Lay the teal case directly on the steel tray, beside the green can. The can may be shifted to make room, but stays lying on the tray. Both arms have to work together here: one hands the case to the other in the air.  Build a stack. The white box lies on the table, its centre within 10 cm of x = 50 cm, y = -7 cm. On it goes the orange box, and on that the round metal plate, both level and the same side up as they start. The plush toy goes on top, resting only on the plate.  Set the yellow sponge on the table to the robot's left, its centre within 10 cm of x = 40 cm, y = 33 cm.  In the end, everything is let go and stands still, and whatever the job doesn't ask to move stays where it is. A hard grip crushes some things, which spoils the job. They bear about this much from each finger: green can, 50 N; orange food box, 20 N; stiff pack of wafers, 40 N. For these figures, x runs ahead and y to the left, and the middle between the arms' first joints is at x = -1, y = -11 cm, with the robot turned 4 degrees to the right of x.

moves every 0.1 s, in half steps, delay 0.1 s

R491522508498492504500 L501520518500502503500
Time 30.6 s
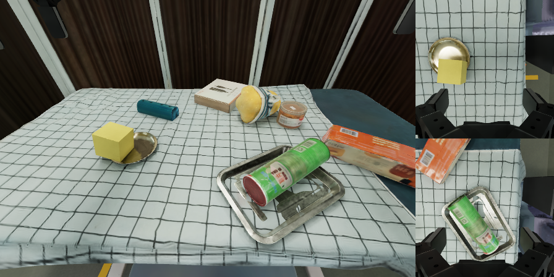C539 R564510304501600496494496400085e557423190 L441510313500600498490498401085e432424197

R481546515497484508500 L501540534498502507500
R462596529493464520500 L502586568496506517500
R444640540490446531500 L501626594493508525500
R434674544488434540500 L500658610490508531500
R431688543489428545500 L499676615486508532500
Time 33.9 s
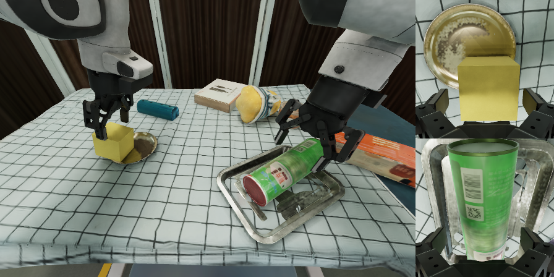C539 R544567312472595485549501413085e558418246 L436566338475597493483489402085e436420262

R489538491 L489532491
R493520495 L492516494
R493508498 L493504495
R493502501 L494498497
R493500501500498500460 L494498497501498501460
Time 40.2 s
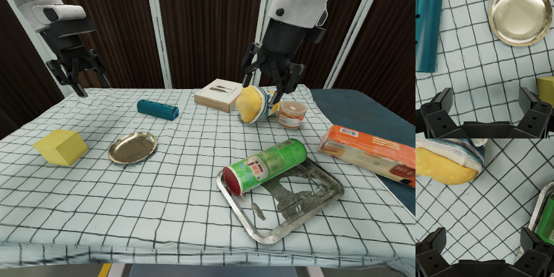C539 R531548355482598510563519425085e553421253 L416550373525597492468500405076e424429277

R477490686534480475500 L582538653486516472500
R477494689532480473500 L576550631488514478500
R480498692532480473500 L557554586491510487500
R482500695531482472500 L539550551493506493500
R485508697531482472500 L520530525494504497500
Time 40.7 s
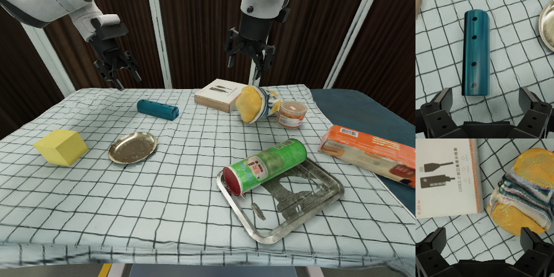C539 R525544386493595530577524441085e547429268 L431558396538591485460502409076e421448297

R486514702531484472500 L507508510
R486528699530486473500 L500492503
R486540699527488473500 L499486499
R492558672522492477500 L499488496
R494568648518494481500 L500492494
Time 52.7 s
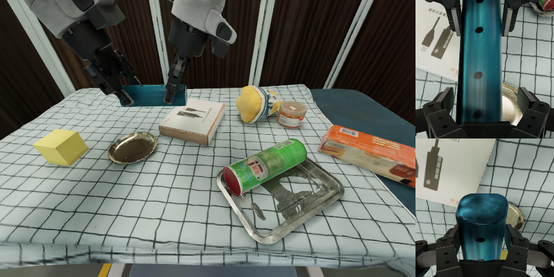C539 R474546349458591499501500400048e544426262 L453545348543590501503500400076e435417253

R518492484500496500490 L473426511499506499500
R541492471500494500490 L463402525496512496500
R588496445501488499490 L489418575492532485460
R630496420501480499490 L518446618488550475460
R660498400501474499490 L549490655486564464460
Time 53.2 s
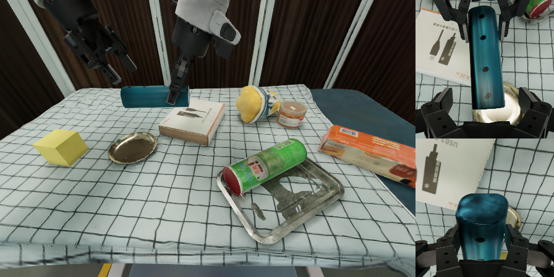C539 R478546347458591498503499400048e545425260 L451531351546588495492499400071e434418252

R674498388501472499490 L566534680484570455460
R674498382501470499490 L565564679484564455460
R671502379503468500490 L560574670486554458460
R666506379503466500490 L544560644493536471461
R663510379504466502490 L530542613498520483470
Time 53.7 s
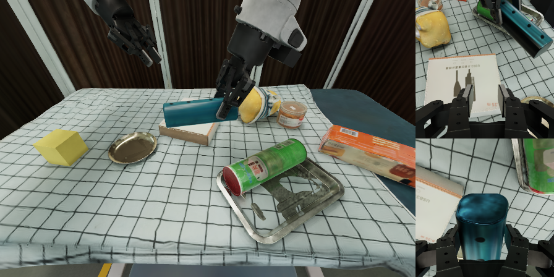C539 R507548333460591490519498402048e552419248 L463531374560574469455498411025e428432283

R661518380503466500490 L515524573499510493479
R663524382503466500490 L506514543500506497489
R657534384503466500490 L502510526
R653542388503468500490 L502512517
R628552400501474501490 L502518511
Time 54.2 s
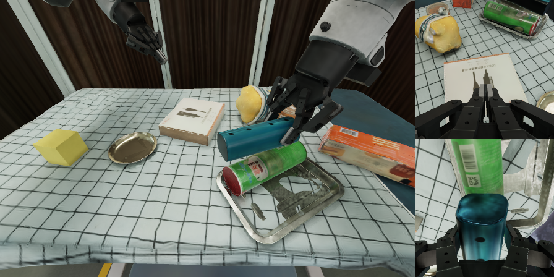C539 R536553316461591484536499407048e558416239 L465532384562570465450501413001e426444295

R605558413501478501490 L504522510
R567554437501484501490 L502522509
R540550458501486499490 L504516507
R522538474503490497490 L503508506
R512526484503490497490
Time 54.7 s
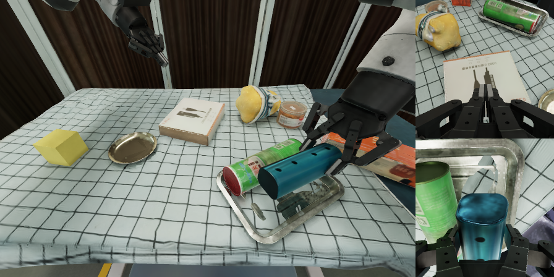C539 R551562305461590481543499410048e561416239 L466535385561570464449500414001e426446297

R509516486501492499490 L499494501
R508510488503494500490 L497494500
R508508488503494500490 L497494497
R506508489503494500490 L499496496
R506508489 L499498496
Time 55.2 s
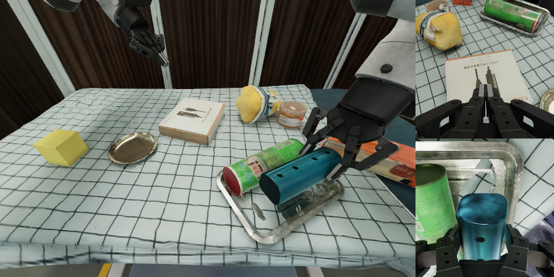C539 R552563304462590480545499411048e561417241 L466535386561570464449501414001e426447297

R506506489 L499498496
R503504492 L499498496
R502502496 L499498496
L499498496
L499498496
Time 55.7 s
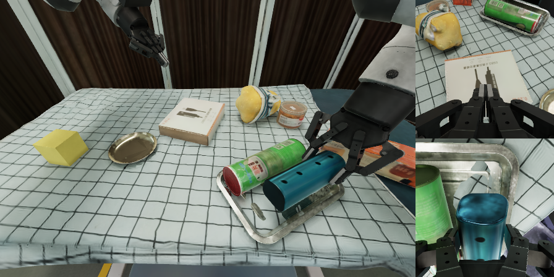C539 R553565303462590480546500411048e561417241 L466535386561570464449500414001e426447297

L499498496
L499498496
L499498496
L499500496
L499502496
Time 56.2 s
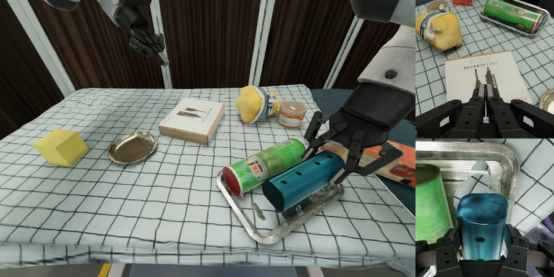C539 R553565303462590480547500411048e561417241 L466535386561570464449500414001e426446297

L499502496
hold
hold
hold
hold
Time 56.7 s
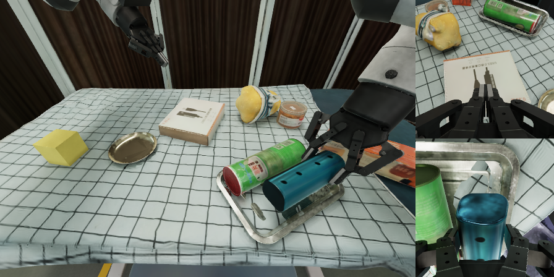C539 R553565303462590480546500411048e561417241 L466535385561570464449500414001e426446297

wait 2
R500514500
R500530500
R500548497
R500564494
R499564493
R499560496
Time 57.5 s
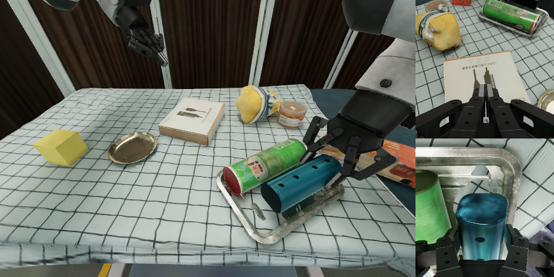C539 R553569303462591482545500411048e561418245 L466535385561570464449500414001e426446297

R499550499
R497540503
R497528506
R497520508
R497514508
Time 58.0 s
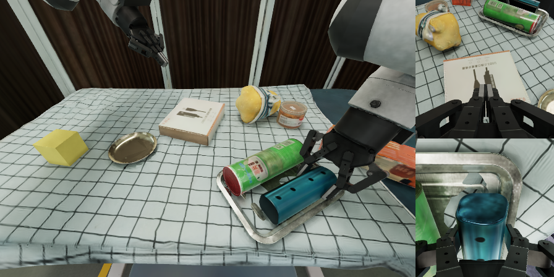C539 R553575301462591481545499411048e562420252 L466535385561570464449500414001e426446297

R497512508
R498510507500496500514
R497510506500496500509
R505494509500498500509
R512476510
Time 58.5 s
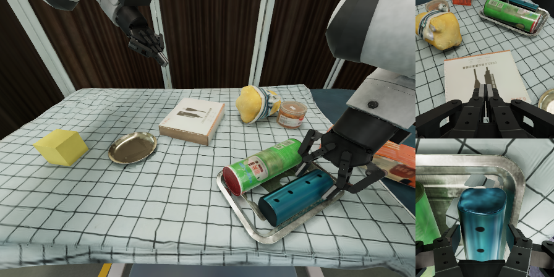C539 R553576302462591481545500411055e562420253 L466535385561571464449500414001e426446297

R522452512
R531430510
R559408511502522496500
R586394514506544492500
R616394511510572491527
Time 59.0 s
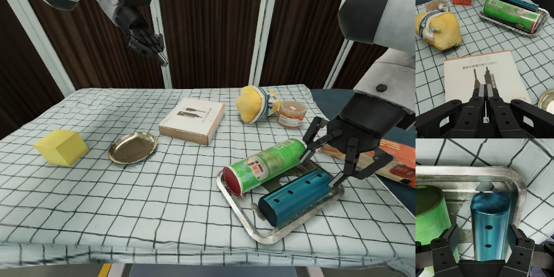C539 R558569307463591484543501410057e562419248 L466535385561571464449500414001e426446297

R634400502512588492527
R642416495514598498524
R642430495517602501515
R639444501518604511507
R638456507519604518500
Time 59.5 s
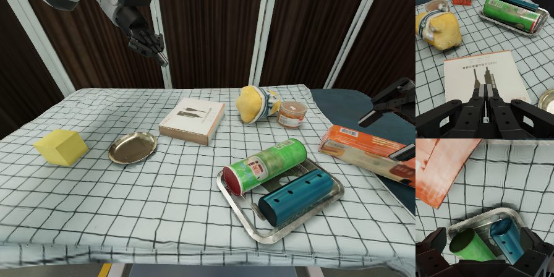C539 R584554313465593514490511401084e565416231 L466535385561571464449500414001e426446297

R628478516516590521500
R618496525515578522500
R577514528508550515500
R545530526502526509500
R519530518498510504500
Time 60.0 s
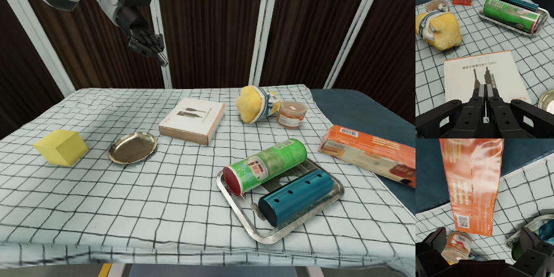C539 R605551317469586541441517421084e568416230 L465535385561571464449500414001e426446297

R508522512
R504510507
R504502504
hold
hold
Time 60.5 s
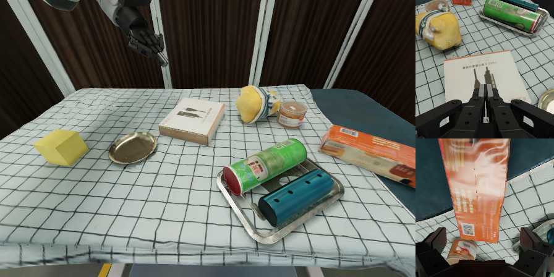C539 R607554318469586541439515422084e570417236 L465535385561571464449500414001e426446297

hold
hold
hold
R494516505
R489532515
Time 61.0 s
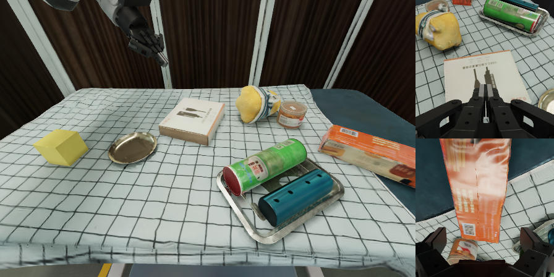C539 R607554319469586542439516422084e570417236 L465535385561571464449500414001e426446297

R482558527
R478578536
R481578536
R486572532
R492558527
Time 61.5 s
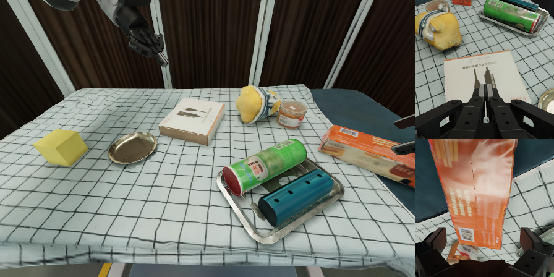C539 R603562323469585543438516423084e571419246 L465535385561571464449500414001e426446297

R493544522
R495534518
R494528517
R495520513
R495512510
